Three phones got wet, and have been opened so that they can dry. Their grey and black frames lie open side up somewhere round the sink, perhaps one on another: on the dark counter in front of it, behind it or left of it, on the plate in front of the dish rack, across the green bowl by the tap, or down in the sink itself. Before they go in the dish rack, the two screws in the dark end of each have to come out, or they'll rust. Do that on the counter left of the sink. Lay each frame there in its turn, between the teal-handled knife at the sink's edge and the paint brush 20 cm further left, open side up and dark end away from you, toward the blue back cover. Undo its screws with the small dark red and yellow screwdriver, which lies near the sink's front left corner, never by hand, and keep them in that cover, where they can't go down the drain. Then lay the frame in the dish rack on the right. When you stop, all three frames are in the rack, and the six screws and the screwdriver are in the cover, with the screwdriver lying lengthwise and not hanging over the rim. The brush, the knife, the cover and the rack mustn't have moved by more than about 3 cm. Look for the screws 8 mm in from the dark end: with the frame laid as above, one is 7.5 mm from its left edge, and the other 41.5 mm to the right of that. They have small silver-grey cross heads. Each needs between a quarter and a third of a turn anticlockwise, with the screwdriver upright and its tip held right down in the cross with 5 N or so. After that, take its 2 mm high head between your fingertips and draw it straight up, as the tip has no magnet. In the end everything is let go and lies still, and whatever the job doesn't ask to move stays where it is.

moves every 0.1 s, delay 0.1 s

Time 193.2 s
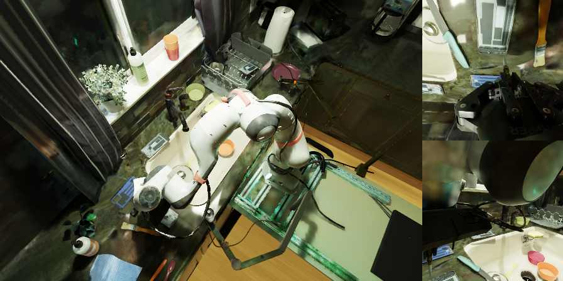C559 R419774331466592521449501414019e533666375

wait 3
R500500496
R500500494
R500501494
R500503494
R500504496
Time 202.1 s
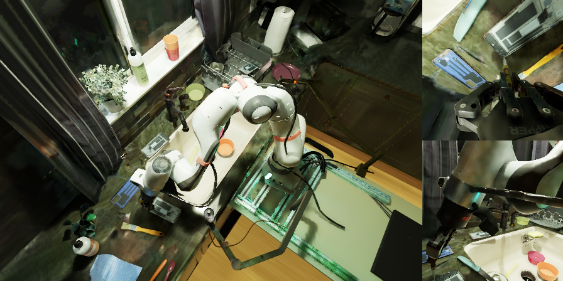C559 R422777331463592485543503410019e534665393

R498508498498473497490
R498508498498473496490
R497508498498473496490
R496508499498473495490
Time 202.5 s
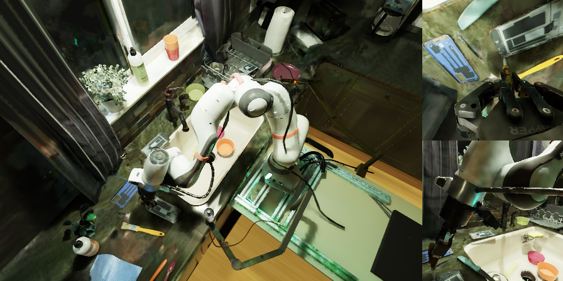C559 R422777331467591477564504424019e532668400

R495508499498473495490
R495508500498473495490
R495508500497472495490
R495508501497472495490
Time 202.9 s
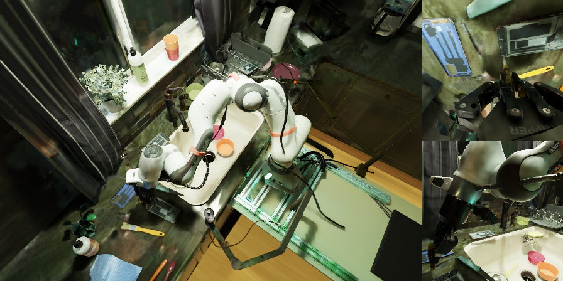C559 R422777330474592470581504442019e530672407

R495508501497472495490
R495508501496472495490
R495508502496472495490
R495508502496472495490
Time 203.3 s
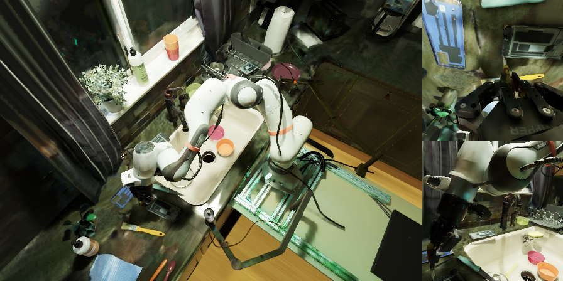C559 R422777330484593466594504465019e526678412

R495508503496473496490
R495508503496473496490
R495508504496473496490
R495508504496472496490
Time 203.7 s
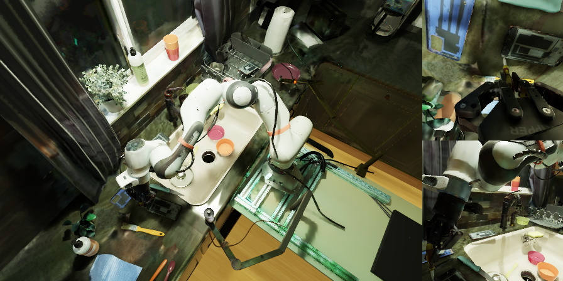C559 R421777330493593463599503490019e523684414

R494508504496472496490
R494508504496472496490
R493508504496472496490
R493508504496473496490
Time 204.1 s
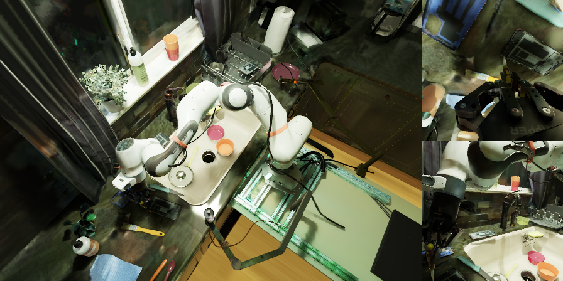C559 R421777330504593463599502516019e520690413

R493508504496473496490
R493508504496473496490
R492508505496473496490
R492508505496473496490
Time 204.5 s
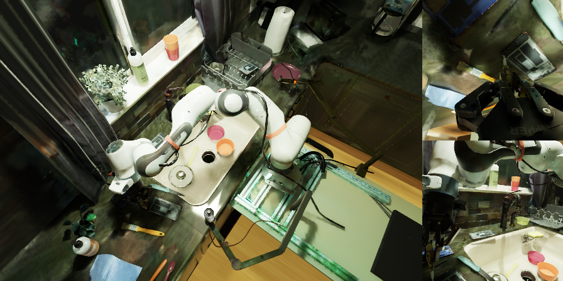C559 R422777329515593466591500541019e516695409

R491508506496477497490
R490508507497481497490
R490508508497487498490
R490508509497492499490
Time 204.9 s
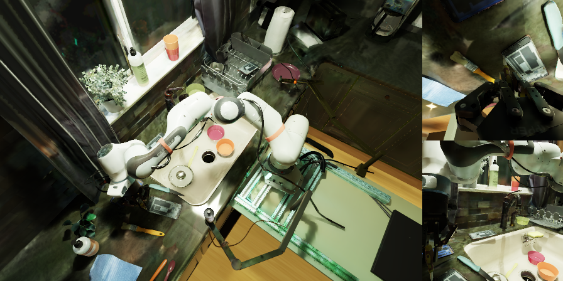C559 R422777328523592469582499558019e512699403

R490508510497496499490
R491508511498497499490
R491508511498498499490
R491508511
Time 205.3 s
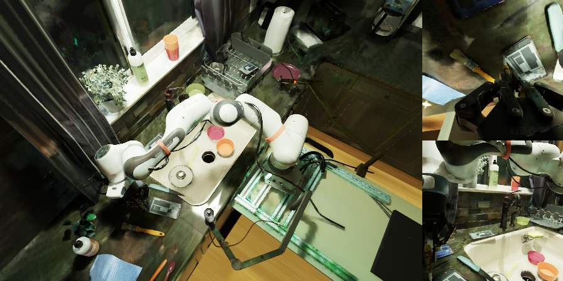C559 R422777328524592469580499559019e512700402

R491508511
R491508511
R491508511
R491508511
R491508511
R491508511
R491508511
R493508510498498499490
R495508509498497499490
R496508508498495499490
R498508507498493499490
R498508507498489499490
